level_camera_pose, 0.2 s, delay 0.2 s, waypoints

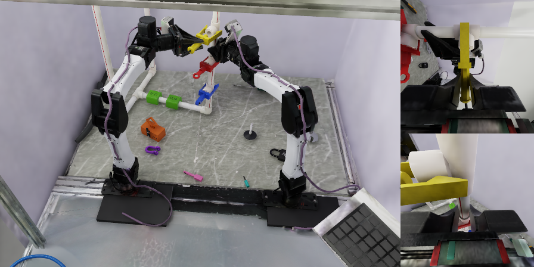R 44 804 1191, -66 -5 75, 75 3 66, 25. L -10 719 1094, 94 5 34, 6 -100 -1, 20. Camera 1165, -1 74 68, 100 1 0
R511701548434495575575503566025 L497680523594505534506400499020

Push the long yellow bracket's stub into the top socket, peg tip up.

R511701548433495574574502567000 L497679523594504533505400498000
